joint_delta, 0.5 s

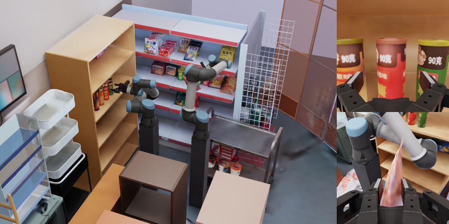R joints -188 -80 91 -53 -51 -149, 422 -28 -82, -47 71 -52, 84 55 -1, 28. L joints -166 17 -148 132 13 180, 107 671 -159, -2 100 0, 100 2 0, 82. Camera -2856 -1071 2003, 75 30 -59, 37 -93 0

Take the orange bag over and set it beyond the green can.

R569526394484507591499 L500500500500500500501
